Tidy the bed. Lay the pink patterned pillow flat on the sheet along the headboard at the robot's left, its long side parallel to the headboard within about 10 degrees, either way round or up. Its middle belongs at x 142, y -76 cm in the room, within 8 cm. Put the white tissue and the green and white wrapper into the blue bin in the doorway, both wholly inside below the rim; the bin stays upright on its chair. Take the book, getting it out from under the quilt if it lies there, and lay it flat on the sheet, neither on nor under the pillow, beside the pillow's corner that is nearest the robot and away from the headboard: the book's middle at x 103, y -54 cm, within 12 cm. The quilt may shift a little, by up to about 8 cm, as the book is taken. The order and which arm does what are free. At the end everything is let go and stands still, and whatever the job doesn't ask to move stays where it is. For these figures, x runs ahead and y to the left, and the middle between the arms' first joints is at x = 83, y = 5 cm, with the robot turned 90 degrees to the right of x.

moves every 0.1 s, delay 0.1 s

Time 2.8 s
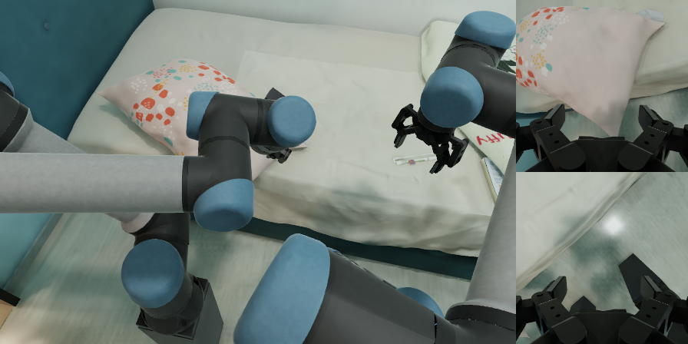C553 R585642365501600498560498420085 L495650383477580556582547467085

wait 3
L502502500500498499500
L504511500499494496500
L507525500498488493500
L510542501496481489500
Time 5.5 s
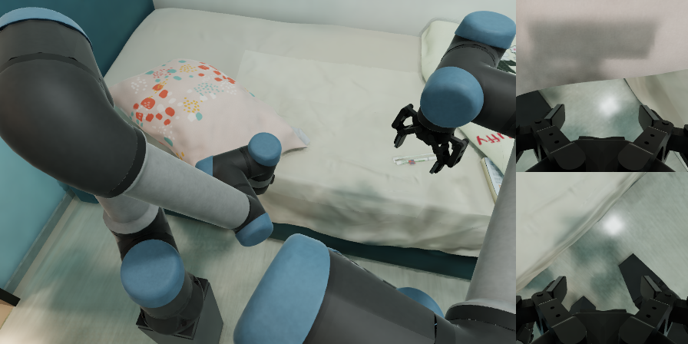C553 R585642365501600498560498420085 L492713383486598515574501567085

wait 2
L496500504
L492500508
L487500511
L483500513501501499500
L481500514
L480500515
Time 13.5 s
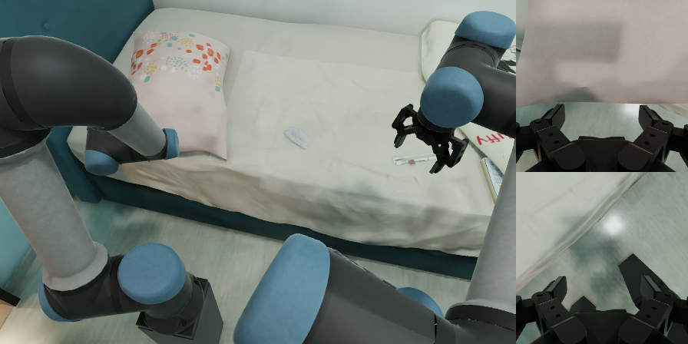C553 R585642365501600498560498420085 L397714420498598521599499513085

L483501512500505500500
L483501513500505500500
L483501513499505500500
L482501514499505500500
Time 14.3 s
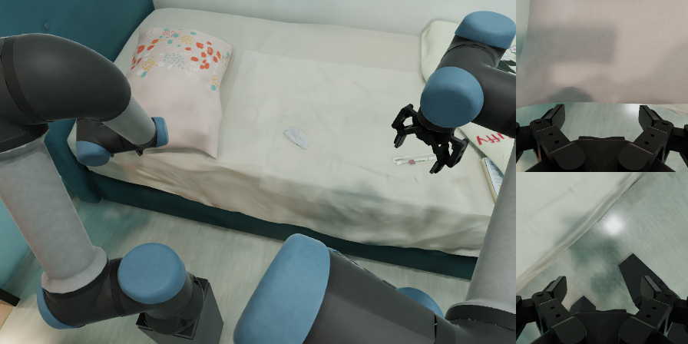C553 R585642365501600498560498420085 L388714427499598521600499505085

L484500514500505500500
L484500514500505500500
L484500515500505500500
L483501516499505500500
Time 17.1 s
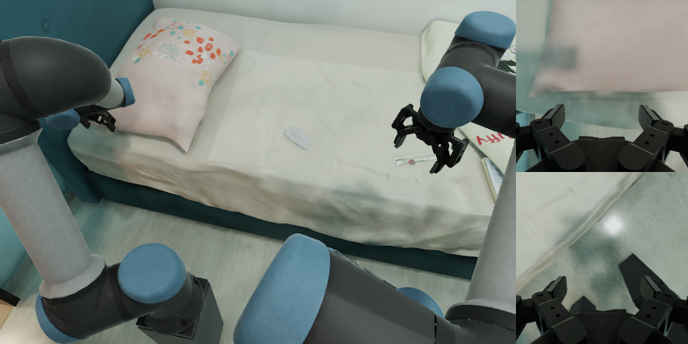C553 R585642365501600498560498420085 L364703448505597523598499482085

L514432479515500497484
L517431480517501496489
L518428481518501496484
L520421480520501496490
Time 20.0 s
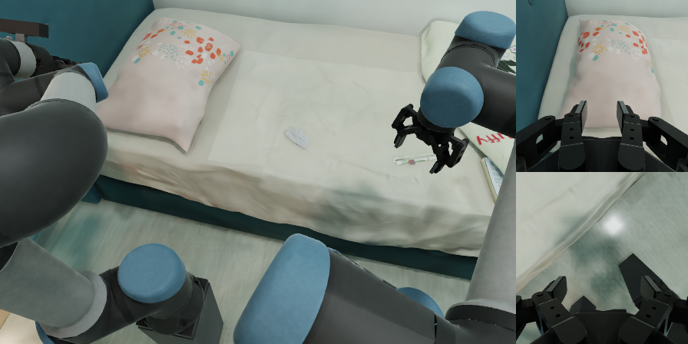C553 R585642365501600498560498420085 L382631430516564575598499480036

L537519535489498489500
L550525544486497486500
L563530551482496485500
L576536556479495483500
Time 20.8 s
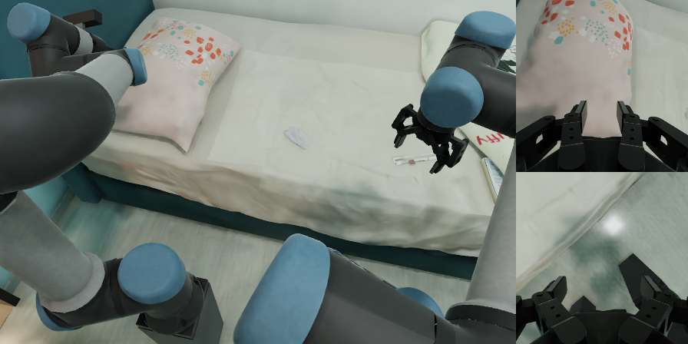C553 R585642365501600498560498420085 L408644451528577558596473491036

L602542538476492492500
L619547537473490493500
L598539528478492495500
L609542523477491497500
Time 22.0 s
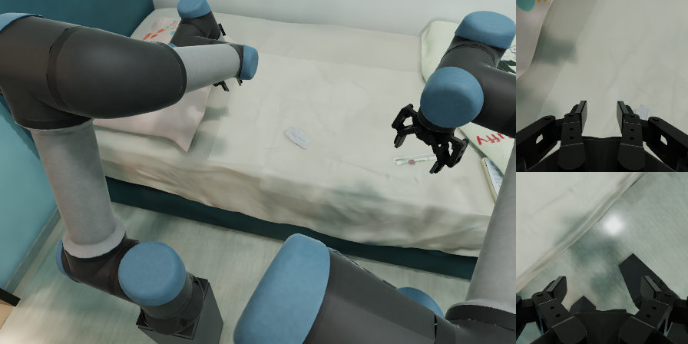C553 R585642365501600498560498420085 L481673465526595518591470529036

L596535479487491509500
L596536473489491510500
L593535469490492511500
L595535464491492512500
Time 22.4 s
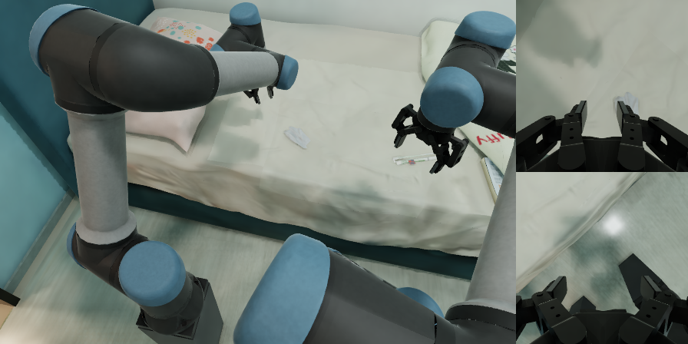C553 R585642365501600498560498420085 L505682460517598508590481540036

L592535461492492513500
L585532460494492513500
L573528463496493511500
L558522468497495509500
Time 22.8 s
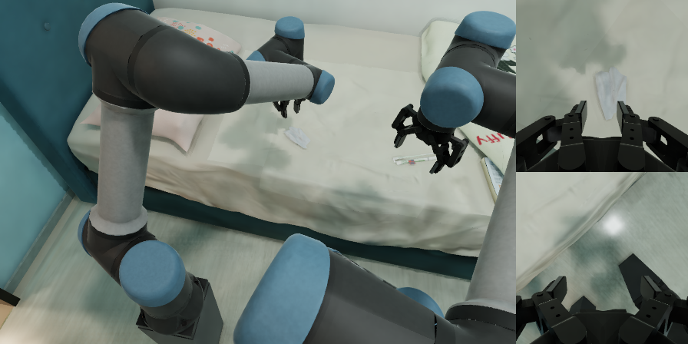C553 R585642365501600498560498420085 L527690452507600502588493547036

L543516476498496507500
L528511484499498505500
L517506491499499503500
L510504495
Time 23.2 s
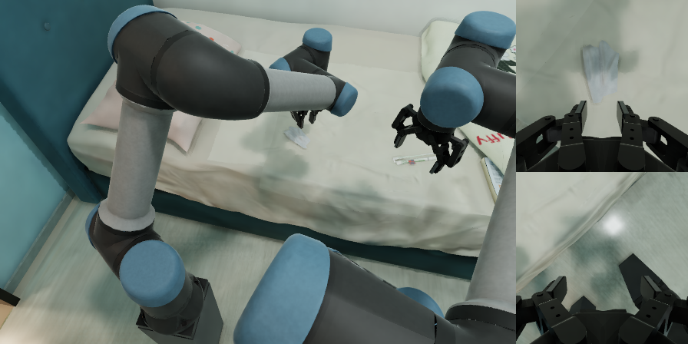C553 R585642365501600498560498420085 L538694446501600500586499550036

L506502498
L504502499
L503501499
L502501499
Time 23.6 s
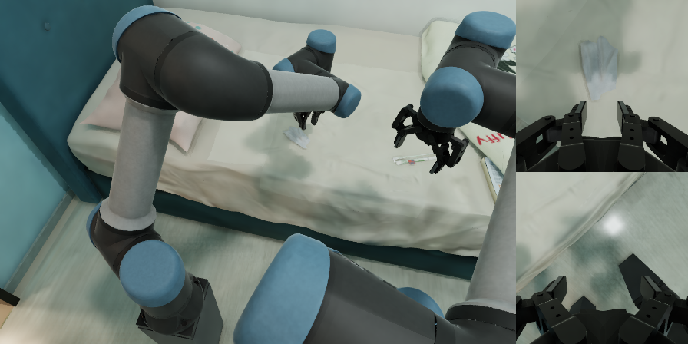C553 R585642365501600498560498420085 L539695445500600499586500551036

hold
hold
hold
hold
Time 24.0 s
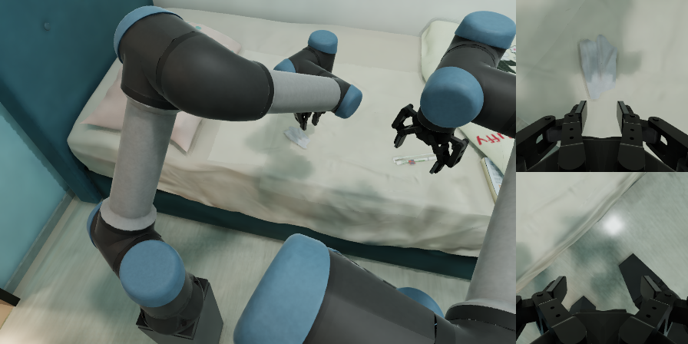C553 R585642365501600498560498420085 L540695445500600499586501551036

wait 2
L500517513
L498552534500501500500
L497570545
L496562540
L496545530
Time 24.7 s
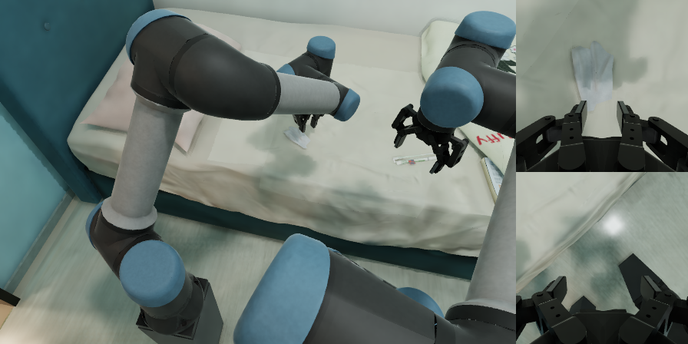C553 R585642365501600498560498420085 L540704450499600499587501550036

L497526518
L498513510
L499506506
L499502504
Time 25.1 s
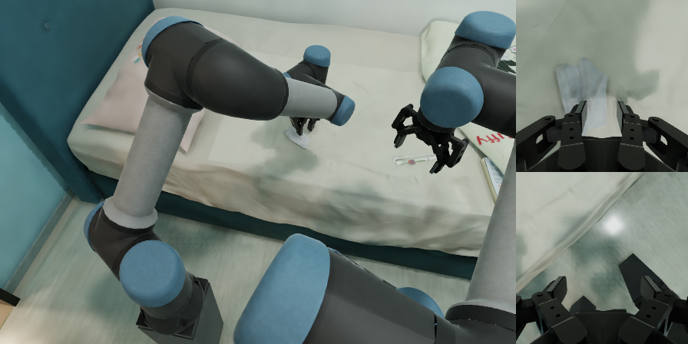C553 R585642365501600498560498420085 L539712455499600499587501550036

L499500503
L499499502
hold
hold
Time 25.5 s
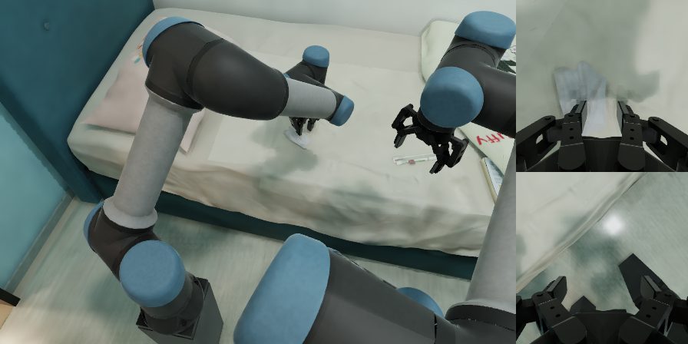C553 R585642365501600498560498420085 L539713456500600499587501550036

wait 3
L500500499
L500501499
L500502499
L500503499
L500504499
L500505499
L500506499
L500506499
L500507498
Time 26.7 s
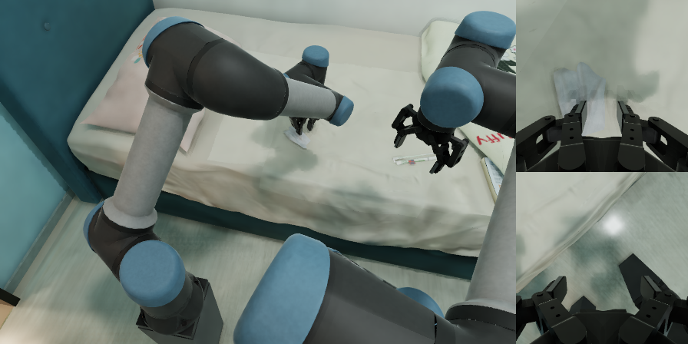C553 R585642365501600498560498420085 L539713456500600500587500550036

L500507498
L500508498
L499508498
L499508498
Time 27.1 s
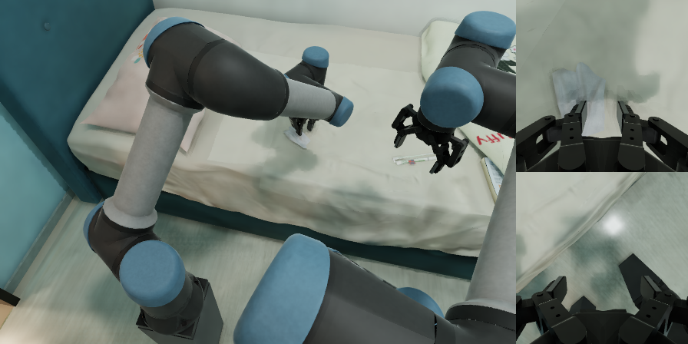C553 R585642365501600498560498420085 L539714456500600500587500550036

L499508498
L499508498
L500508498
L500508498
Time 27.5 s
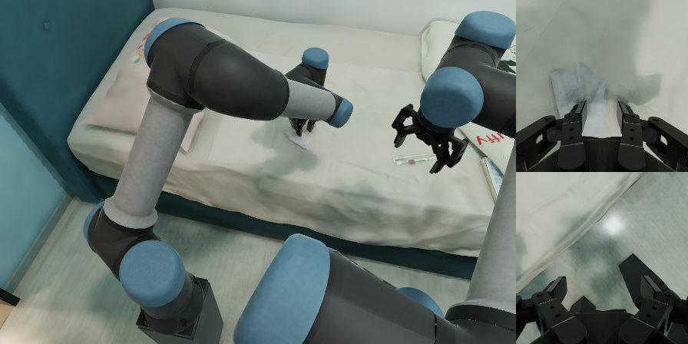C553 R585642365501600498560498420085 L539715456500600500587500550036

L500508498
L500500500
hold
L500499500
hold
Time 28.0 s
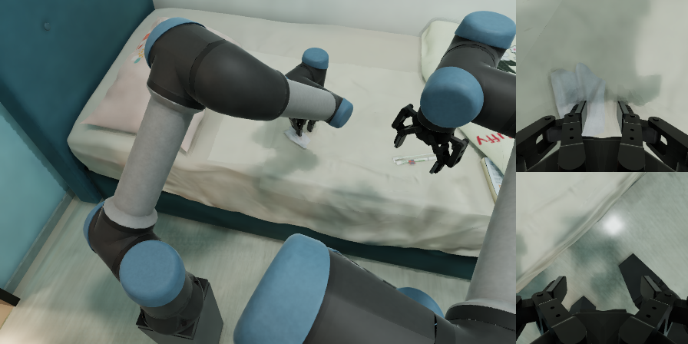C553 R585642365501600498560498420085 L539715456500600500587500550036

hold
hold
hold
hold
L499501499500500500464
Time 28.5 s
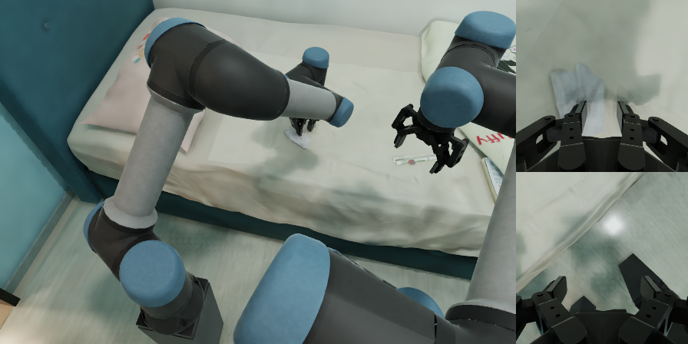C553 R585642365501600498560498420085 L539714457500600500587500550036

L499501499500500500464
L499501499500500500464
hold
L500501499501500500475
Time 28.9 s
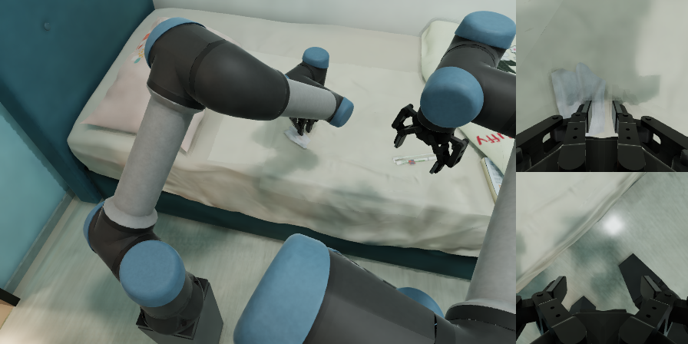C553 R585642365501600498560498420085 L539714456500600499587500550017

L500501500501500499490
L500501500501500499491
L500501500500500500491
hold
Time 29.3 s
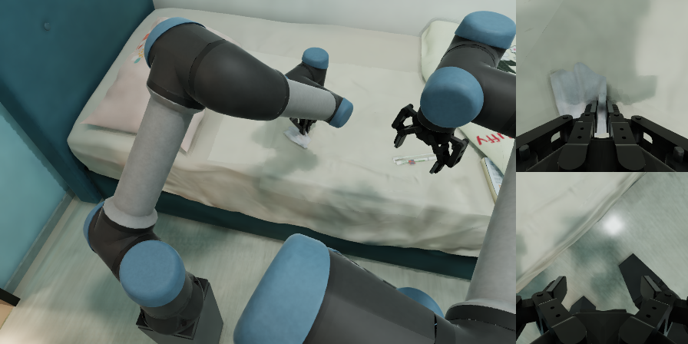C553 R585642365501600498560498420085 L539714456500600500587500550009

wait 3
L500493499
L500485499
L497465498
L496446497
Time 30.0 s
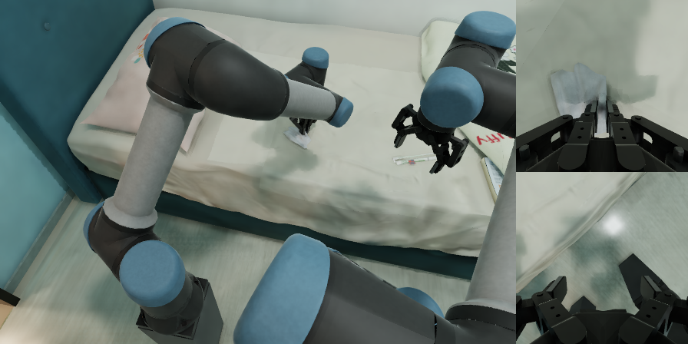C553 R585642365501600498560498420085 L539714456500600500587500550009

L482435489501502499491
L469431482501504499491
L455432474501507499491
L443436467500508500491
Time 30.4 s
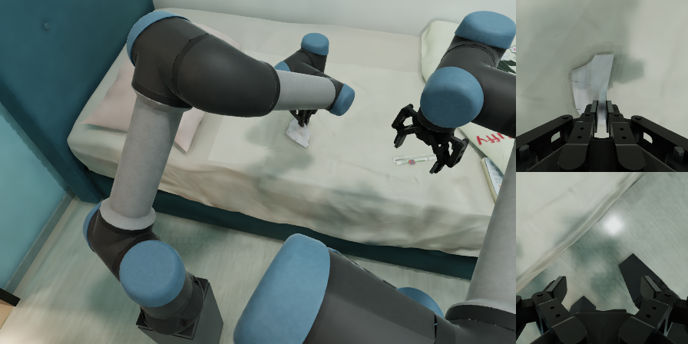C553 R585642365501600498560498420085 L535701454500600500587500548009

L453452473500507500491
L449454470500507500491
L446455468500507500491
L440451464500508500491
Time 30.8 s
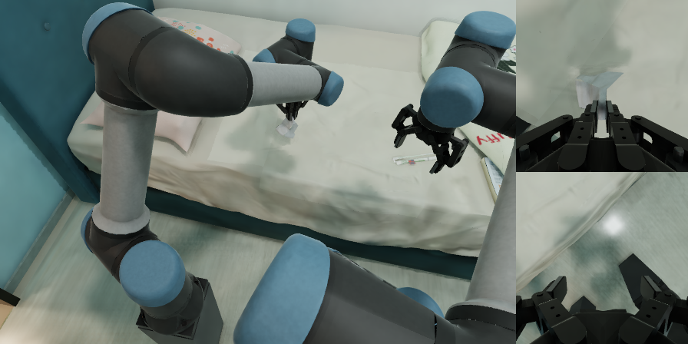C553 R585642365501600498560498420085 L524688447500600500590500543009

L435447461500508500491
L449458469500507500491
L447458468500507500491
L445456467500507500491
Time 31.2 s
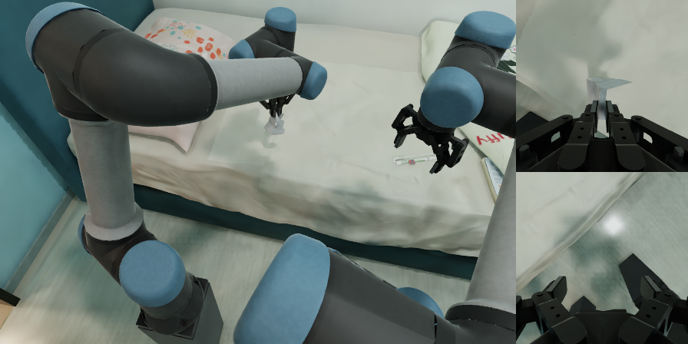C553 R585642365501600498560498420085 L510676439500600499593500537009

L439452464500508500491
L434448461501509500491
L448459469501507500491
L447458468501507500491
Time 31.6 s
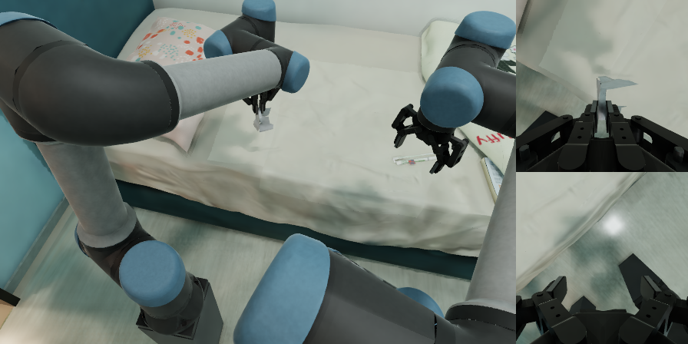C553 R585642365501600498560498420085 L497666431500600500595500531009

L445457467500507500491
L440453464500508500491
L435449460500508500491
L448460468500507499491
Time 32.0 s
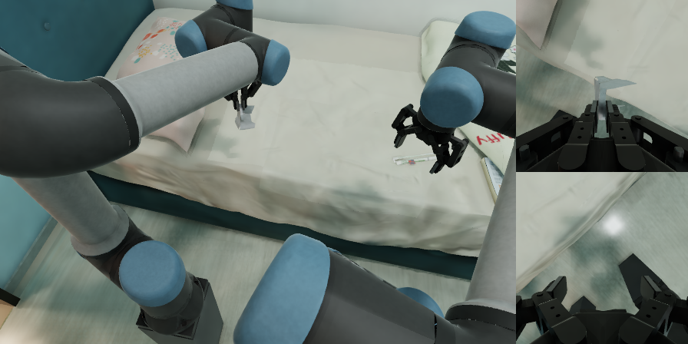C553 R585642365501600498560498420085 L484655423500600500597501525009

L448460468500507499491
L448460468500507500491
L454464471500506500491
L460468475500505500491
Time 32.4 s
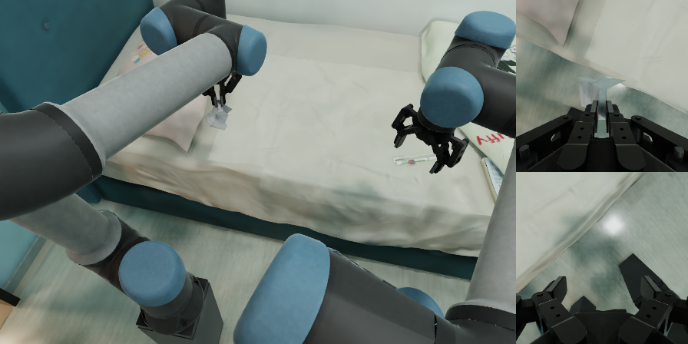C553 R585642365501600498560498420085 L471645415500600500598500519009

L472477482500503500491
L482484489
L490490494
L495494497
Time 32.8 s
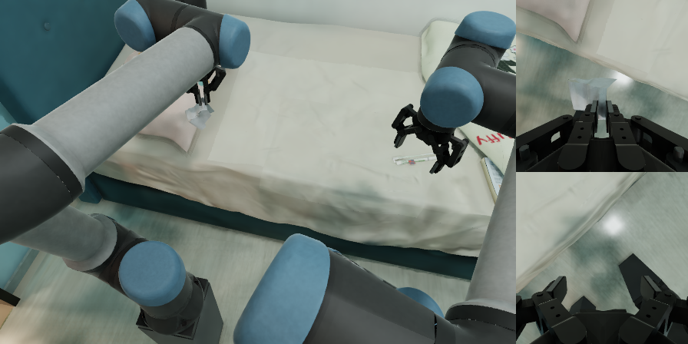C553 R585642365501600498560498420085 L463640410499600499599501516009

L498496499
L499496499
L499497500
L500498500
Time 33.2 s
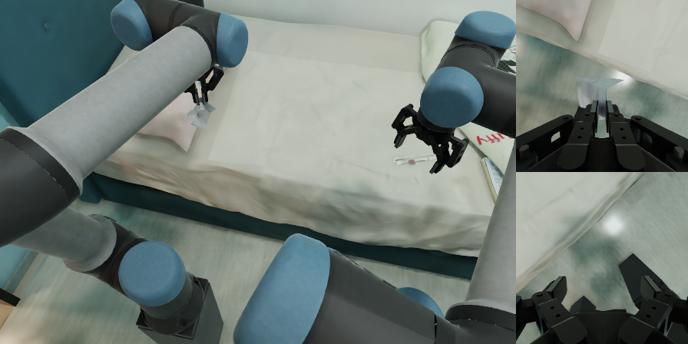C553 R585642365501600498560498420085 L462639410499600499599501515009

hold
hold
hold
hold
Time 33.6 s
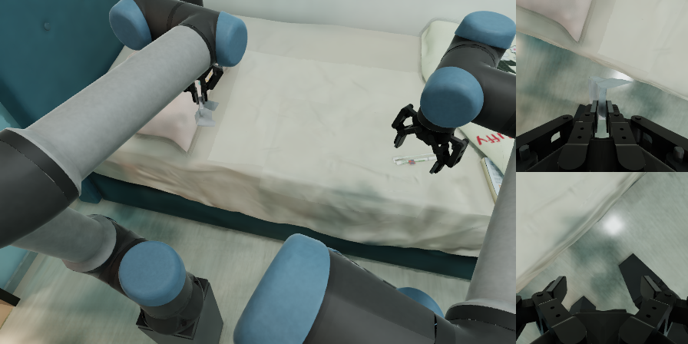C553 R585642365501600498560498420085 L462638409500600500599500515009

hold
hold
hold
hold
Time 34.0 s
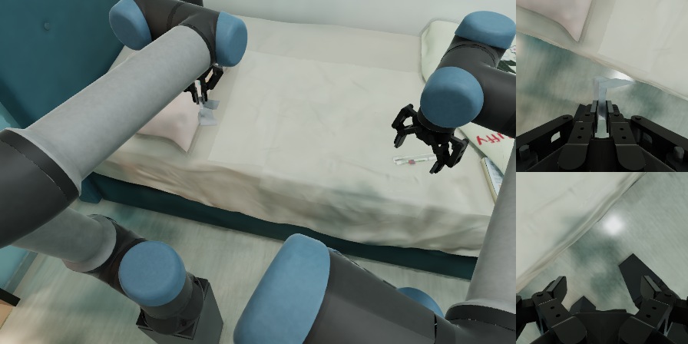C553 R585642365501600498560498420085 L462638409500600500599500516009

hold
hold
hold
hold
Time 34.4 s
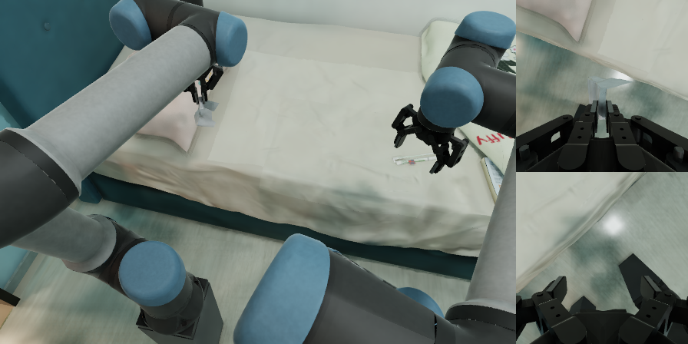C553 R585642365501600498560498420085 L462639409500600500599500516009

hold
hold
hold
hold
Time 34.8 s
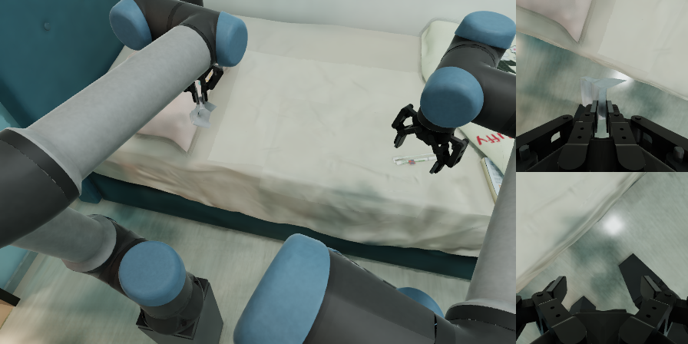C553 R585642365501600498560498420085 L462639410500600500599500516009

hold
hold
hold
hold
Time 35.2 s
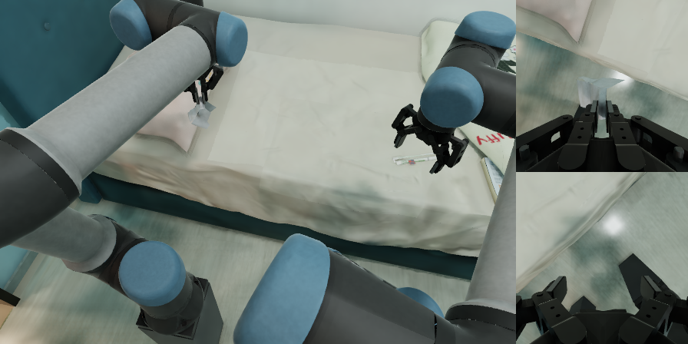C553 R585642365501600498560498420085 L463639410500600500599500516009

hold
hold
hold
hold
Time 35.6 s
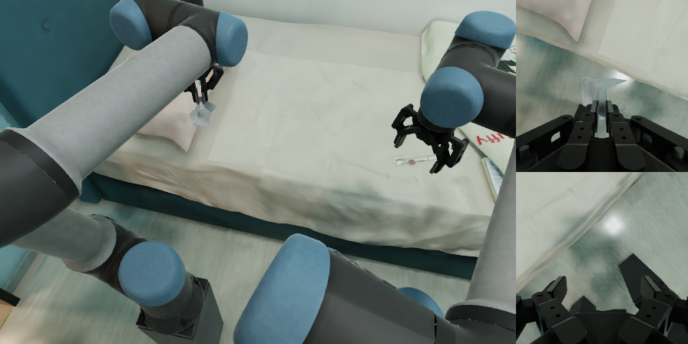C553 R585642365501600498560498420085 L463639410500600500599500516009

hold
hold
hold
hold
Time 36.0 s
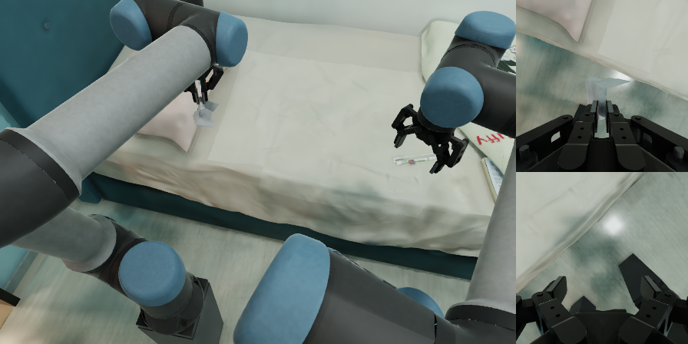C553 R585642365501600498560498420085 L463639410500600500599500516009

hold
hold
hold
hold
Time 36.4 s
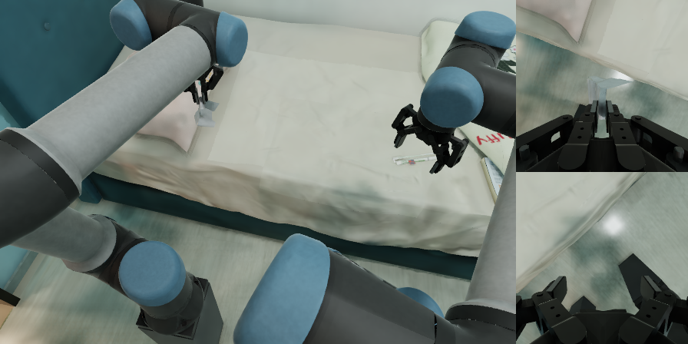C553 R585642365501600498560498420085 L463639410500600500599500516009

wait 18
L496499501
L486499504502497500491
L470497508503493500491
L450496513505487501491
L428494516507482501491
L405492516509476502491
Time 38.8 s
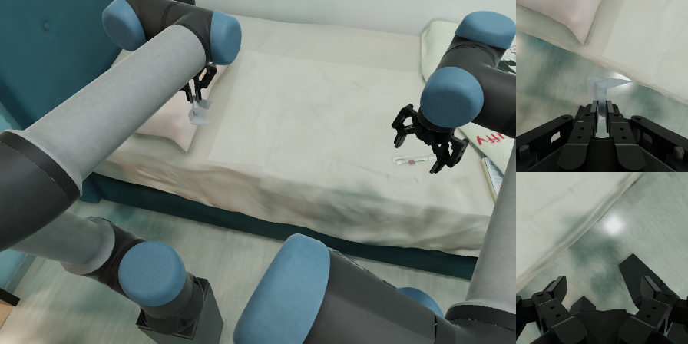C553 R585642365501600498560498420085 L457638411499600501598500520009

L384491512510471503491
L364489504511467505491
L390491500509473504491
L378489489509471506491
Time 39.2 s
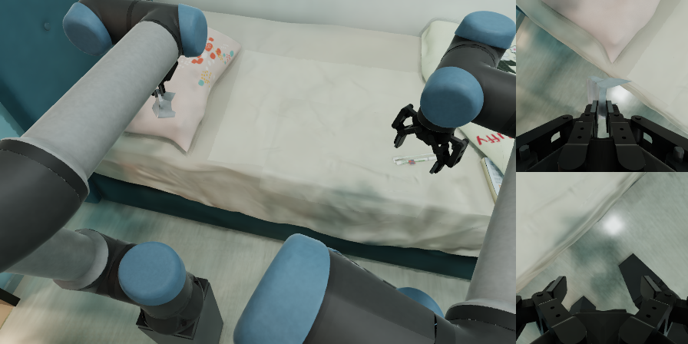C553 R585642365501600498560498420085 L431636414496600509591500541009

L367487476510468507491
L393489477508474506491
L377487462509469507491
L366485444509466509491
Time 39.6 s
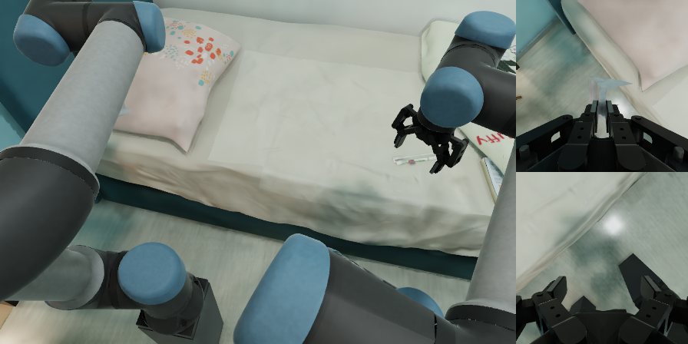C553 R585642365501600498560498420085 L403634410488598514579500562009

L392487451507472507491
L381485432507468509491
L413488446505476507491
L402486427506471509491
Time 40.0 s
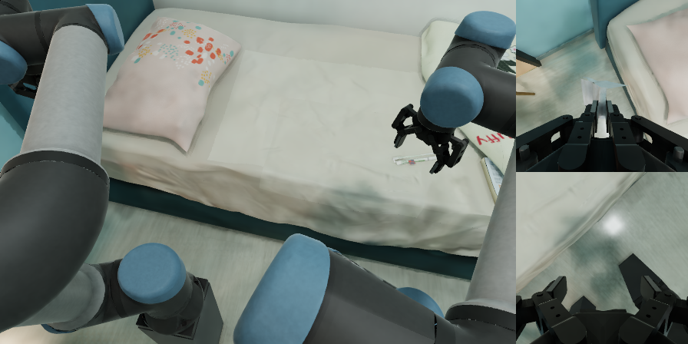C553 R585642365501600498560498420085 L375631398479596516561501580009

L394483406506467511491
L414486420504473509491
L410483400504469510491
L414482385503467511491
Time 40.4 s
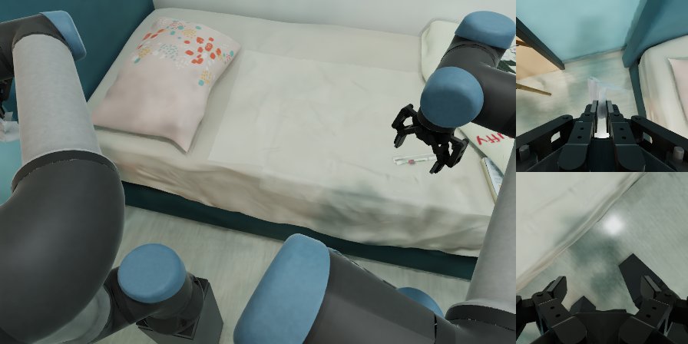C553 R585642365501600498560498420085 L352627380468594513540501592009

L433485405503473509491
L436484392502471510491
L443483385502471510491
L458487408501477508491
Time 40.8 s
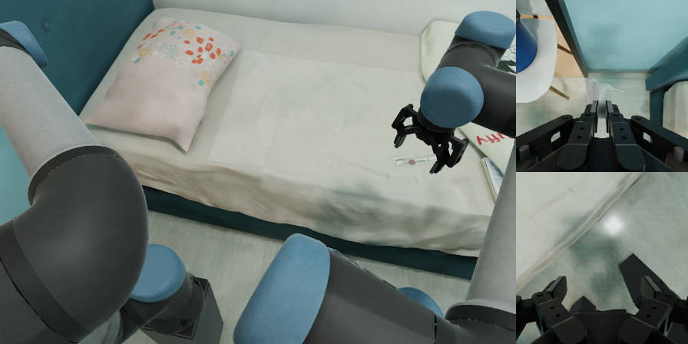C553 R585642365501600498560498420085 L335624355458591506517501599009

L462486402501476508491
L469486403500477508491
L474486405500477508491
L480488414500480507491
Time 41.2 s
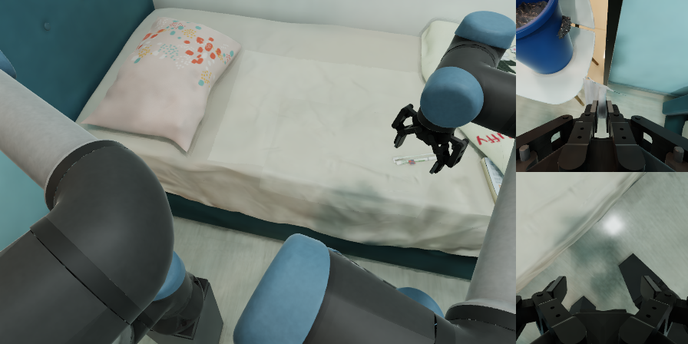C553 R585642365501600498560498420085 L325621332452588498496501600009

L487490433500484505491
L492493455500490504491
L496496473500494502491
L498497485500497501491
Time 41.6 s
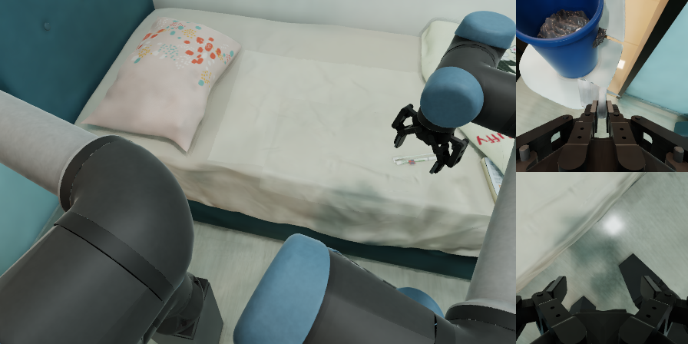C553 R585642365501600498560498420085 L321618315449585491483500598009

L499498492
L499499495
L499499497
L499499498
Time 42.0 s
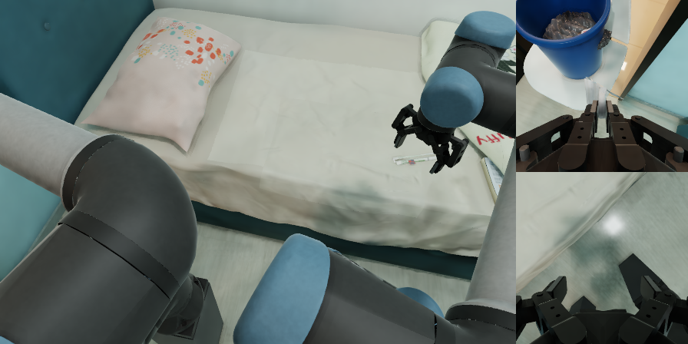C553 R585642365501600498560498420085 L321618312449585490481500598009

hold
hold
hold
hold
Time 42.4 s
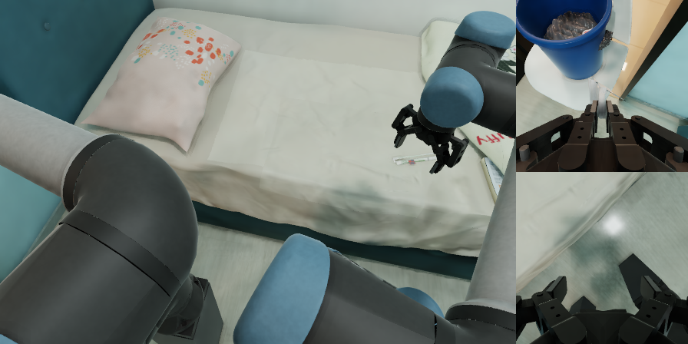C553 R585642365501600498560498420085 L321618312449585490481500598009

hold
hold
hold
hold
